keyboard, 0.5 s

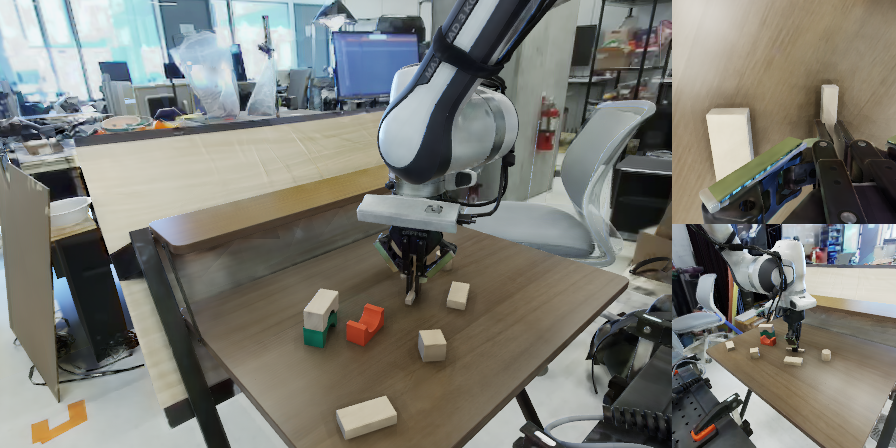R 115 354 598, 0 100 0, -91 0 41, 10. Camera 369, -2 37 93, 100 4 0

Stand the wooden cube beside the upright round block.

> d6 r43 s32 q5 z26
